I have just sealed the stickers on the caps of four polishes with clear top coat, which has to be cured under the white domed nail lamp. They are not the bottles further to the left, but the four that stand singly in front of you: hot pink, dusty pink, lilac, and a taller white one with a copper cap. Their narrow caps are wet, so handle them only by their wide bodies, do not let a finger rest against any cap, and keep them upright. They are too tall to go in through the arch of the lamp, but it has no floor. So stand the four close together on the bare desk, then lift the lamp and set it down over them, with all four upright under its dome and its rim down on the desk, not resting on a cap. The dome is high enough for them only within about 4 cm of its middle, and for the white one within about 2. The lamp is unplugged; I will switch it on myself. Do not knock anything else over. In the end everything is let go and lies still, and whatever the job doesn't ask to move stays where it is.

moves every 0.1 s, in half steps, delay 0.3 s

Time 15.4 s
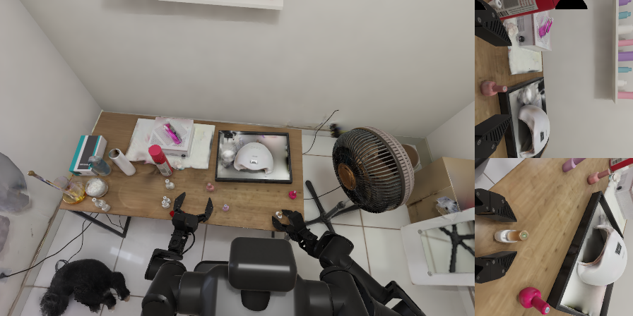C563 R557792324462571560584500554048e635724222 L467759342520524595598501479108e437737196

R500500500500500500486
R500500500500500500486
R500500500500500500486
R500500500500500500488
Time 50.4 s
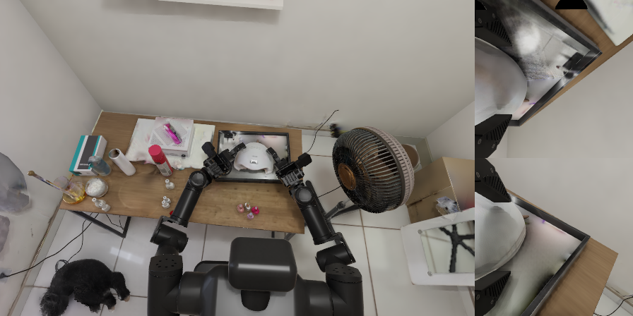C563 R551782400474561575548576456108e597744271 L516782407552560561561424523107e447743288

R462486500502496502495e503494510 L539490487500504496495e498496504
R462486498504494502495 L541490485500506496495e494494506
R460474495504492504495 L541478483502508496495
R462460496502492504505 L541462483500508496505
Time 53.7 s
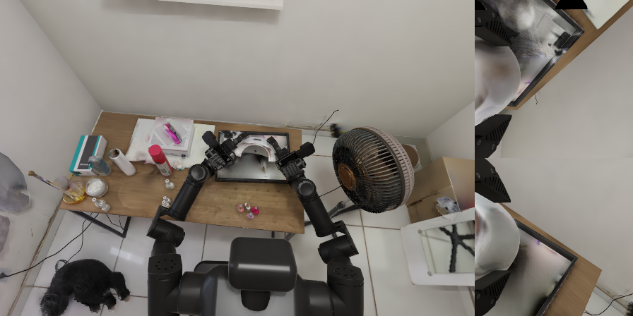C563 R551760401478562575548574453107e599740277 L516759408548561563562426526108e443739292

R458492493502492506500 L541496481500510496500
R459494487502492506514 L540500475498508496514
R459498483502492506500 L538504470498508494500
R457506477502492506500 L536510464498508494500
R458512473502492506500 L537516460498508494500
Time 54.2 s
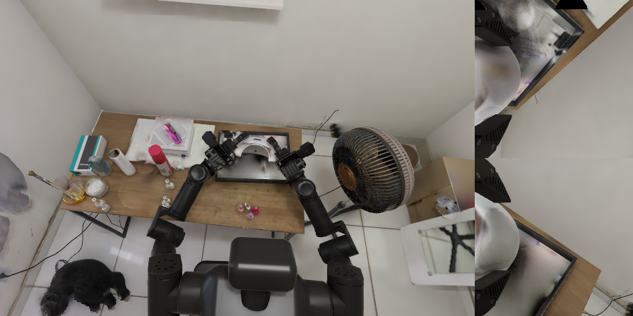C563 R551760401478562576548574454108e599740277 L516759408548561563562426526108e443739292

R458518473502492506500 L537522460498508494500
R458522475502494506500 L537526462498508494500
R459526481499494508500 L538528470498508494500e497508488
R459530485499492508500e499506492 L537530478498508494500e498504494
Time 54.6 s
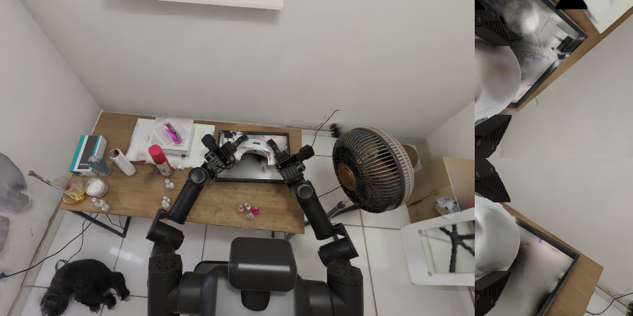C563 R550763398478561576547575453108e599742274 L515762405548561563561425527109e442741289

R460534493499492508500 L539536483498508494500
R462538498500492506500 L541538487498508494500
R464536502500494506500 L541542489496506494500
R464534504500494506500 L541538493496506494500
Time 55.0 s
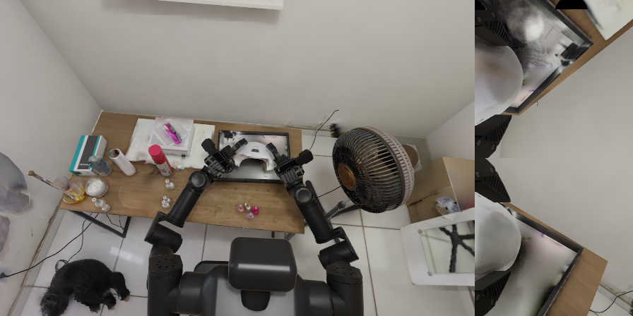C563 R550769397477561576546576453108e599743272 L515768404548561563560424527109e441742288

R466530506502494506500 L542530495498508496500
R464524506502492504500 L542526497500508496500
R464516504502492504500 L543518493500508496500
R464510502502492504500 L539516489498508496500
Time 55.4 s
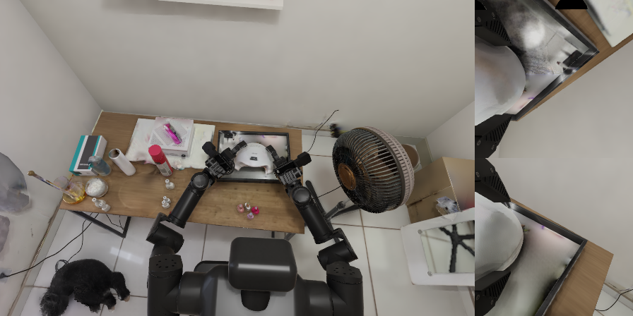C563 R550777399477561576545576452108e599743272 L515776406548561563559424528109e442742288

R464506498502494504500 L539510487498508496500
R462510492500494504500 L537514480498508496500
R474512492498496502500e504496504 L525516484498506498500e496498502
R484514493e508496505 L513518489496502500500e494496504
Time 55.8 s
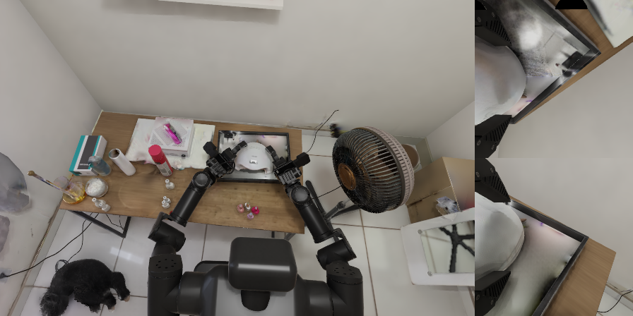C563 R551780401477561576545576453108e598743273 L516779408548560563559424528109e444742289

R493514491498496500500 L503518490496502502500
R503514492496500500500 L494516494498500502500
R503510492 L496512496
R506504502500496496500 L494506506500504504500
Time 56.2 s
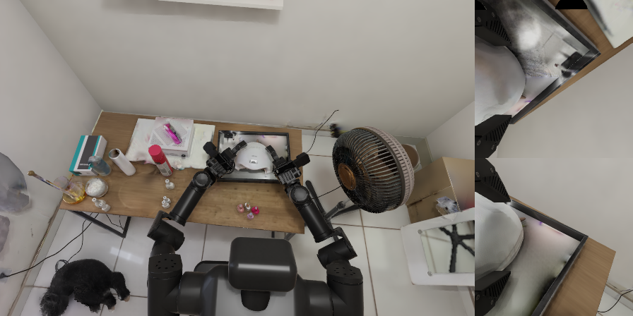C563 R551781402477561576544576453108e599742274 L516780409548560563558424528109e443741290

R509500509502492496500 L493502512502506504500
R511498509502494496500 L491498513504504504500
R503498508502494496500 L500504506504506504500
R495500510504492494500 L506506504504510504500
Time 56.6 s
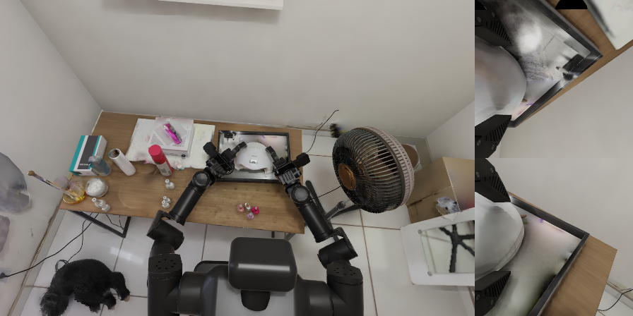C563 R552782402476561575547575453108e599742274 L515781409549561562560425526109e442740291

R493500510504490494500 L508506505504510504500
R493502508502490494500 L506504506504508506500
R495500510502492494500 L508504505504508506500
R496500506502494496500 L506502502504506502500
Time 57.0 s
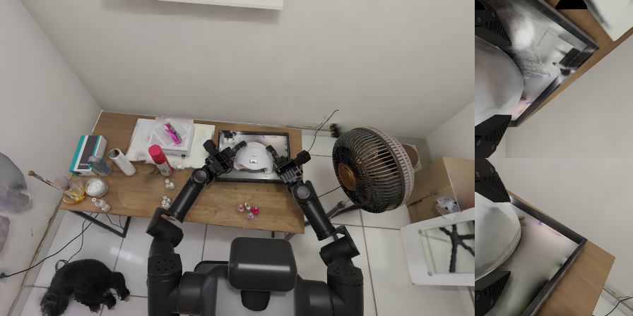C563 R552782403475560576551575457108e601740275 L516781410551560562563425521109e442738293

L502504500
L500506498
L498504498
L500504498
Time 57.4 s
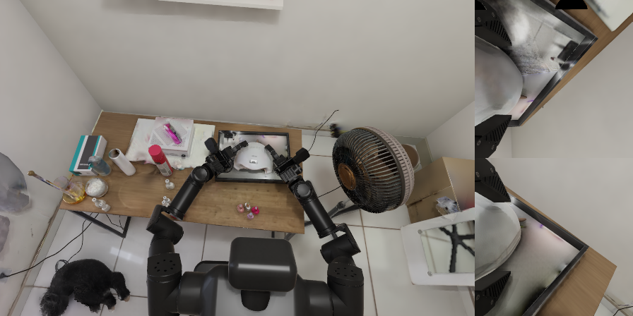C563 R551782405473560575555574461108e601739277 L517781411552559561565426516109e442736295

L500504498
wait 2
R490502499 L508504499
R480502501 L514506497
R470498502 L524500494
R470494502 L529496492
R464492502 L537494486
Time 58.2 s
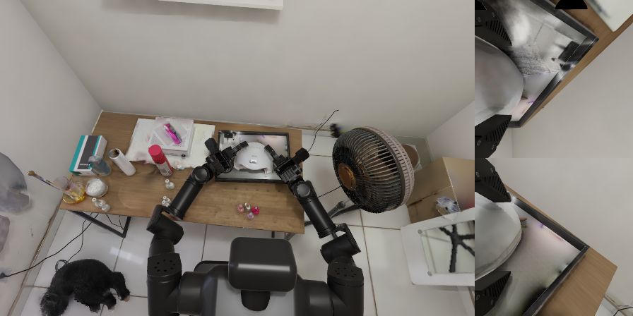C563 R550783405473560575555574461108e601739277 L518782411552560561566426516109e443736295

R456490499 L549490483
R454488497502498504494 L549490481498506496494
R452488497502496504494 L551490479498508496494
R450488495502492506494 L549490479500510494494
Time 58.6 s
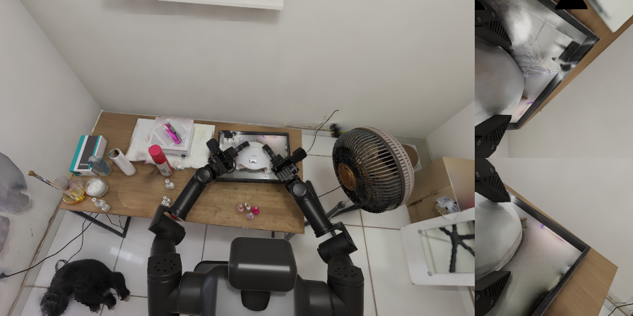C563 R549783406477561575556572459108e598739278 L518782412548561563567428519109e444737295

R450486495502492506504 L549488479500510494504
R452476493502492506500 L552478477500510494500
R452466493502492506500 L552470477500510494500
R452450497503492508500 L549452479501510492500e495492508
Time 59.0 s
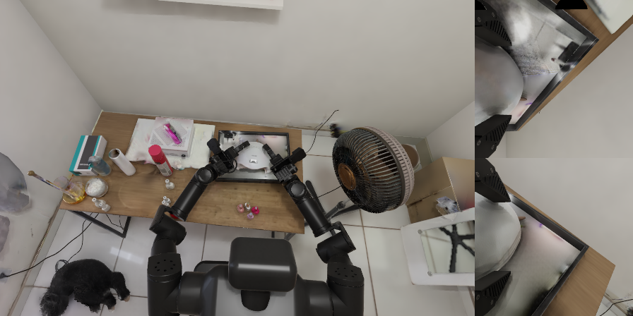C563 R549783406479562576556571458108e598739279 L518782412547562563567429519108e445737295

R450438497503492508500 L549440481501510492500e493490510
R452440499503490508500e505490512 L551440483503510492500
R452446497504490506500e505490512 L553448481503510492500
R452462497504490506500 L551464479501510492500
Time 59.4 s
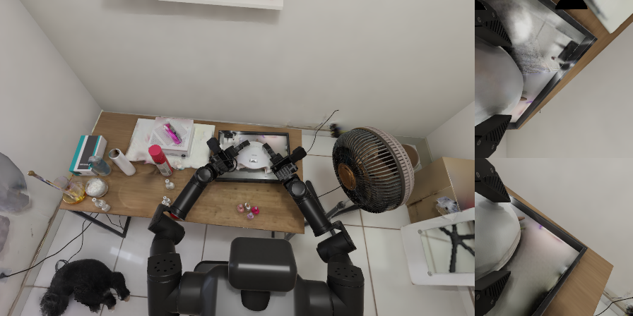C563 R549778406479563575555571456108e598739279 L518778412547563562568429520108e443736295

R448472497505492508500 L549474481501510492500
R448480495505492508500 L549480479501510492500
R448480495504490506500 L549482479501510492500
R448482493504490506500 L549482479501510492500
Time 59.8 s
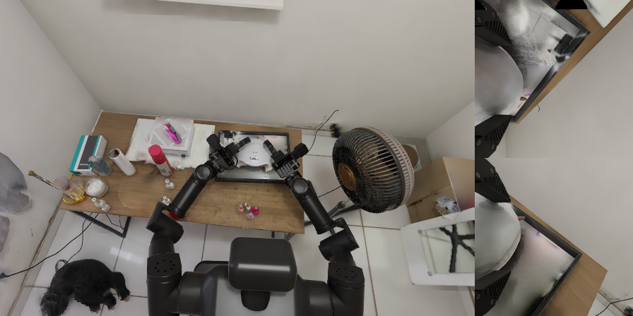C563 R550774406479563575556571456108e600737281 L518774412547562563568429520108e443735296

R448482493504490506500 L549482479501510492500
R448482493503490508500 L549484479501510492500
R448484493503490508500 L549484479501510492500
R449478483504490506500 L548476467501510492500
R448470473504490506500 L545470457501510492500
R449462457503490508500 L542462441503510492500
R449456447503490508500 L541456431501508492500
